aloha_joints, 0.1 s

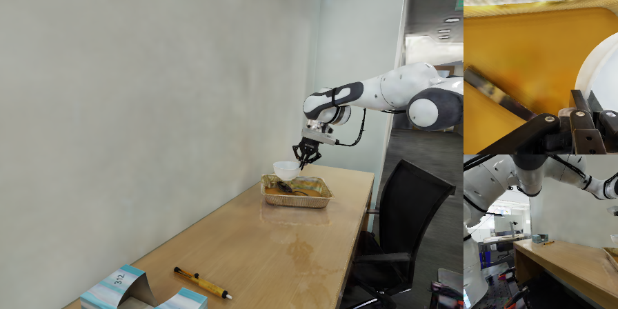R joints -19 47 -18 -65 28 118 24, 717 -365 171, 24 10 -96, 89 37 26, 5. Camera 314 767 499, 55 -80 -23, -82 -57 1
[-0.329, 0.816, -0.316, -1.130, 0.480, 2.053, 0.425, 0.06]

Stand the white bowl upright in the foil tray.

[-0.335, 0.836, -0.312, -1.104, 0.490, 2.046, 0.419, 0.00]
